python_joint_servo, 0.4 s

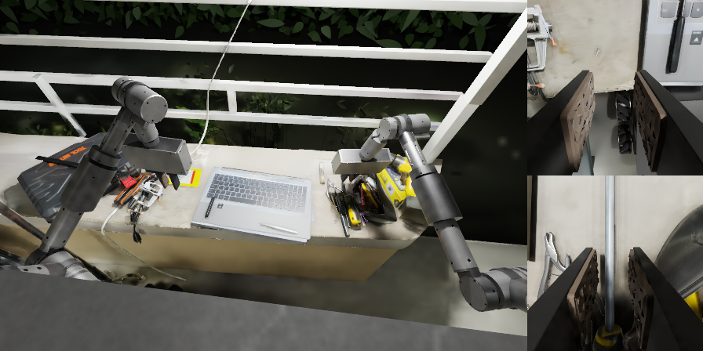R joints 133 -104 -78 -66 5 87 5, 650 -217 42, 25 5 -97, 16 -99 -1, 19. L joints 57 109 -85 -101 -11 125 -29, 480 319 150, 0 0 -100, -6 -100 0, 24. Torso joints 28. Base. Head 7 51. Camera 85 9 722, 62 7 -78, 12 -99 0
right.servo_j([2.329, -1.822, -1.367, -1.144, 0.079, 1.520, 0.085])
right.gripper.move(0.019)
left.servo_j([0.998, 1.895, -1.486, -1.766, -0.186, 2.180, -0.511])
left.gripper.move(0.024)
torso.move(0.028)
base.move(0.000, 0.000, 0.000)
head.move(0.121, 0.898)

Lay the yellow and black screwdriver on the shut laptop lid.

right.servo_j([2.325, -1.824, -1.369, -1.122, 0.079, 1.495, 0.085])
head.move(0.120, 0.897)
